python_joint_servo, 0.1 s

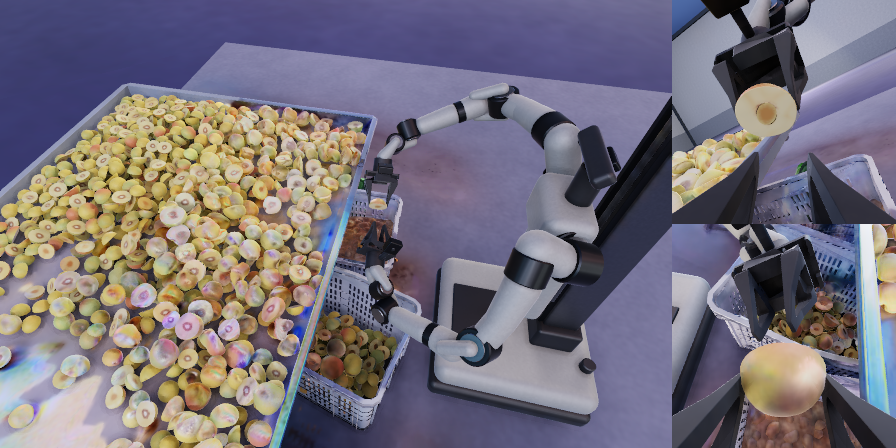R joints -67 59 -69 -90 41 -9 -64, 452 -115 507, -5 77 -63, 99 14 8, 51. L joints -17 29 -41 -83 23 -53 -44, 437 -49 470, 8 -95 30, -86 -22 -47, 32. Camera 381 799 1399, 15 -66 -74, -97 -22 1
right.servo_j([-1.162, 1.022, -1.204, -1.579, 0.724, -0.160, -1.117])
right.gripper.move(0.051)
left.servo_j([-0.296, 0.499, -0.723, -1.444, 0.408, -0.929, -0.762])
left.gripper.move(0.032)

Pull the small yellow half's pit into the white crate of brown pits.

right.servo_j([-1.160, 1.040, -1.215, -1.600, 0.756, -0.141, -1.095])
right.gripper.move(0.048)
left.servo_j([-0.300, 0.491, -0.727, -1.451, 0.390, -0.916, -0.745])
